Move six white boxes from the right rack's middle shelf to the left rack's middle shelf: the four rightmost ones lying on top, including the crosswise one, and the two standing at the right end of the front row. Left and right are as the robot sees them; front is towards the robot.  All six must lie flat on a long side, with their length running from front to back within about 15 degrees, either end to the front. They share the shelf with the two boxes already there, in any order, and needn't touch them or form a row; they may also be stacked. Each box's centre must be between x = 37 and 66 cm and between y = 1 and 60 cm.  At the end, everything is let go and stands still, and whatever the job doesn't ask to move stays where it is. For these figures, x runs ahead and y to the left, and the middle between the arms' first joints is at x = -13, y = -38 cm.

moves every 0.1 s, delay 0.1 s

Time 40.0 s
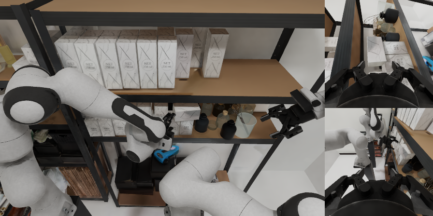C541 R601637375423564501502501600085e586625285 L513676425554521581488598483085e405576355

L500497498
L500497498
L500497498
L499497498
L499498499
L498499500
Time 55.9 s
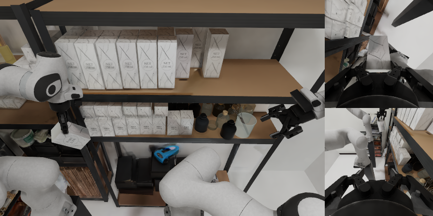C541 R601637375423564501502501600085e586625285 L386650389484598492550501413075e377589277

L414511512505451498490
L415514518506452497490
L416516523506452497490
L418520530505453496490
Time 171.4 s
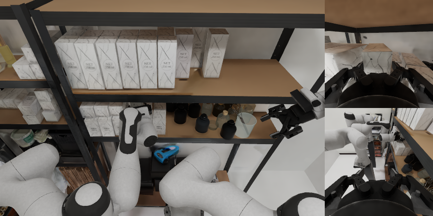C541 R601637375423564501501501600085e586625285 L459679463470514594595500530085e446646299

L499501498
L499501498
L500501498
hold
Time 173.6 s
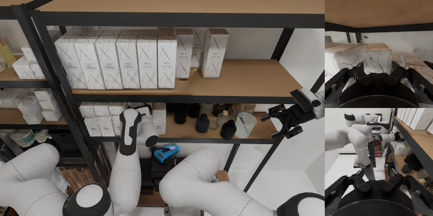C541 R601637375423564501501501600085e586625285 L459680463469514594595500531085e446647298

L499499500500500500470
L499498500500500500471
L500497500501501500479
L503491494504501501479
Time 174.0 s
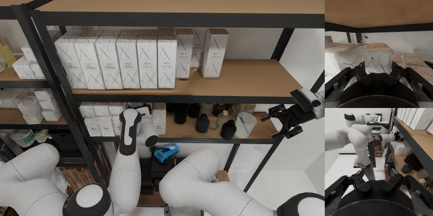C541 R601637375423564501501501600085e586625285 L459679463469514594595501532076e446648298

L506486488506501502479
L511484477506501502490
L515482468504500501490
L518478457501500499490e478480463
L519474449497500498490
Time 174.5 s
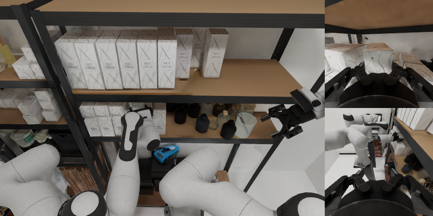C541 R601637375423564501501501600085e586625285 L462678456469512594595501531076e443648292

L516475438491500497490
L511480430486500496490
L506485423480499496490
L503490418477499496490
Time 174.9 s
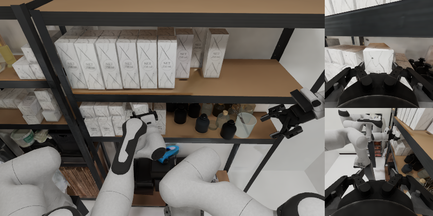C541 R601637375423564501501501600085e586625285 L468671438470515594595499531076e432640280

L500492414475499496490e433421468
L500494412473500495490e428427475
L488491413471496493490
L477487416470492491490
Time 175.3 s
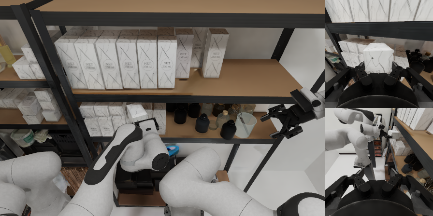C541 R601637375423564501501501600085e586625285 L469667408469539587594500534076e410620268

L454482432469484488490
L438480447468478485490
L424480470470473483490
L417480486473470482490e467469511
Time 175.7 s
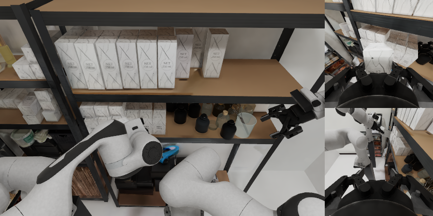C541 R601637375423564501501501600085e586625285 L452660387461566564584498554076e390607266

L414482501477470482490e480482508
L413481508481470482490
L412481513486473483490
L411480515490475483490
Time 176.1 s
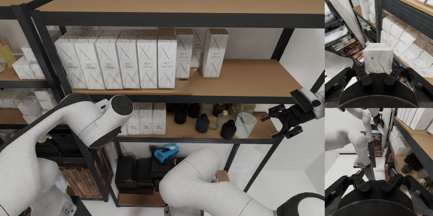C541 R601637375423564501501501600085e586625285 L426655387460586531562500578076e383600268

L410480518494479485490
L407480520496481487490
L403481523498484490490e529511498
L399481525499486493490e535503506
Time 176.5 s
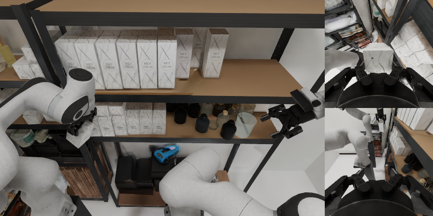C541 R601637375423564501501501600085e586625285 L402652392473595515545498589076e383600269

L398483527499489495490
L398484528499491495490
L399487531499494496490
L400490533498496496490
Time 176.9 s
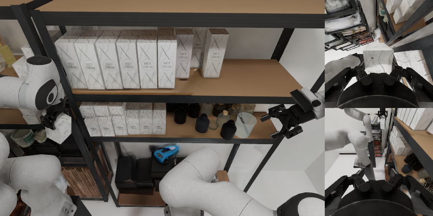C541 R601637375423564501501501600085e586625285 L374649398482598512536495593076e390597272

L400494535496498497490e509443563
L400495537495499497490e499436574
L397493539494500498490
L394492539494501499490
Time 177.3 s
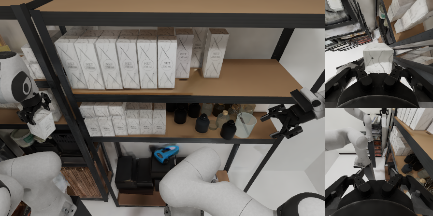C541 R601637375423564501501501600085e586625285 L353649405488599512535493593076e393588282

L392493539494504500490
L390494537494505501490
L388497534495507502490
L386498531495509503490
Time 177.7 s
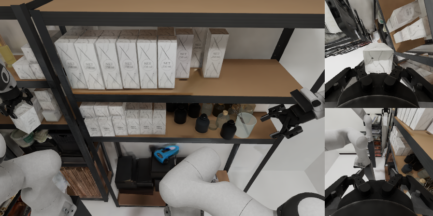C541 R601637375423564501501501600085e586625285 L324649416494599511541493591076e385574303

L384501526496512505490
L383502522497514506490
L382505517498518508490
L383506512499521510490
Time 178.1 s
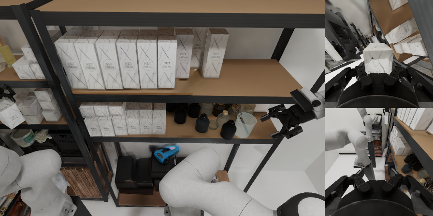C541 R601637375423564501501501600085e586625285 L300650422495599512552492585076e374568319

L386509509503525512490
L390511508507529513490
L404512510513530516490
L416512512517530519490
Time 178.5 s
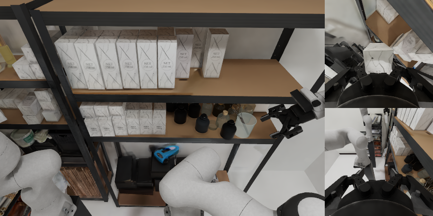C541 R601637375423564501501501600085e586625285 L271653426490597523574492567076e364567333

L438510516520526520490
L455508518521522520490
L472507520521518519490
L484506520521515517490
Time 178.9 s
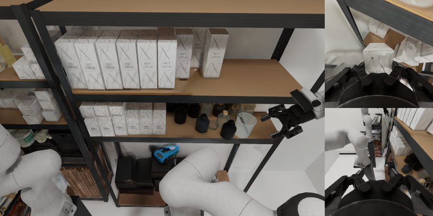C541 R601637375423564501501501600085e586625285 L255656432485585550591492541076e359567340

L492505520522513516490
L495504519522512515490
L498503518523510514490
L501502519523509513490
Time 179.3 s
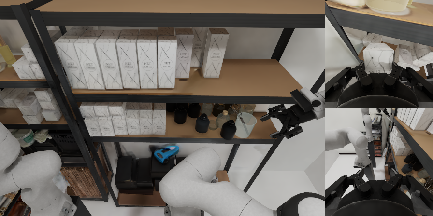C541 R601637375423564501501501600085e586625285 L257657441484563576597495524076e357568343

L500501515518507510490
L498501510513505508490
L493500504507503505490
L490499500503502504490
